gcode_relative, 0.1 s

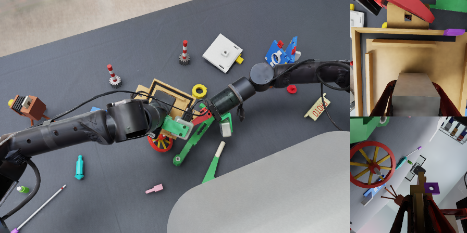R 398 -67 140, -10 94 -33, -53 23 81, 8. L 434 -6 191, 34 -40 -85, -50 69 -53, 32. Camera 169 79 783, 37 -16 -91, -40 -92 0

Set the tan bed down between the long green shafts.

T1 G91 G1 X0.0 Y0.0 Z0.0 A0.0 B0.0 C0.0 S20.7
T2 G91 G1 X-0.2 Y-0.5 Z2.0 A-0.3 B-0.4 C-0.5 S0.0
